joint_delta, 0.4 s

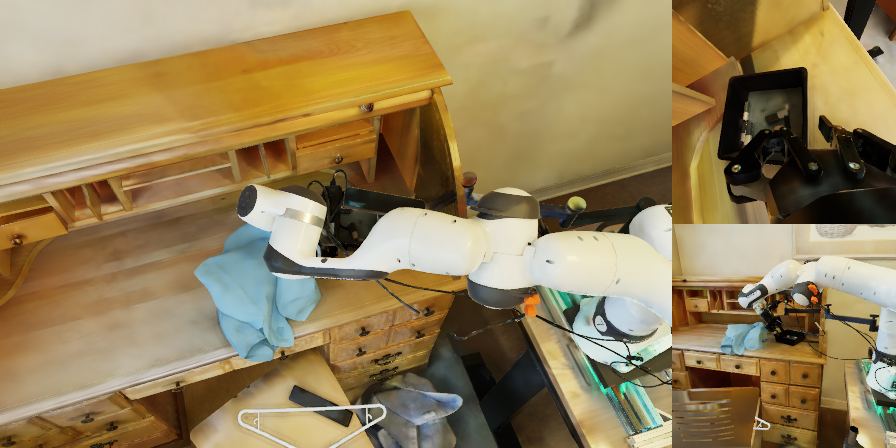R joints -10 74 -43 -45 17 82 -14, 524 -392 261, -61 -5 -79, 30 91 -29, 46. Camera 722 260 1411, -14 -51 -85, -96 27 0

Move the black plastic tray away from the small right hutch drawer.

R493501506508507501510500
